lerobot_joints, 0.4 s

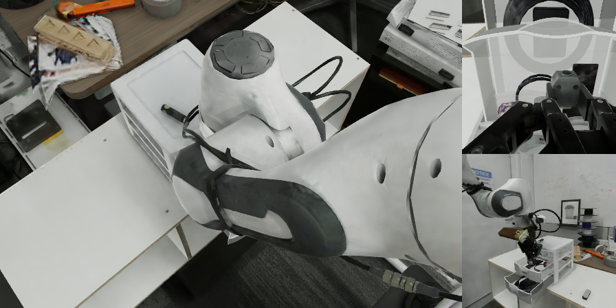R joints -3 12 -3 -129 1 149 -6, 577 -61 115, 14 -1 -99, 3 100 -1, 28. Camera 315 141 786, 35 -30 -89, -65 -76 0
{"j1.pos": -2.7, "j2.pos": 12.3, "j3.pos": -3.4, "j4.pos": -128.5, "j5.pos": 0.8, "j6.pos": 149.5, "j7.pos": -5.6, "grip.pos": 31}

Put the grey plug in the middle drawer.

{"j1.pos": -2.5, "j2.pos": 10.4, "j3.pos": -3.5, "j4.pos": -134.9, "j5.pos": 0.1, "j6.pos": 156.5, "j7.pos": -5.7, "grip.pos": 0}
